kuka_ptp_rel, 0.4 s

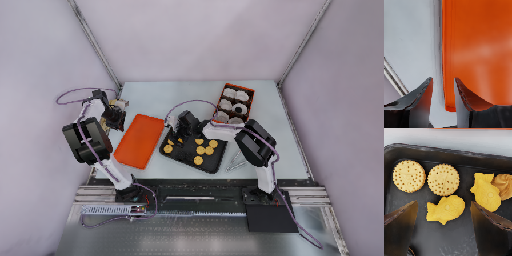R joints 51 118 78 -6 -17 -17, 289 120 55, 18 70 -69, 97 -26 0, 67. L joints 23 106 81 -54 9 38, 335 440 86, 24 -8 -97, -28 -96 1, 28. Camera -119 13 857, 51 3 -86, 1 -100 -3

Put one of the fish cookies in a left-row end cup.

R: PTP_REL {A1 0.06, A2 1.11, A3 -0.79, A4 1.93, A5 0.05, A6 0.05}
R: GRIP(67.4)
L: GRIP(26.0)
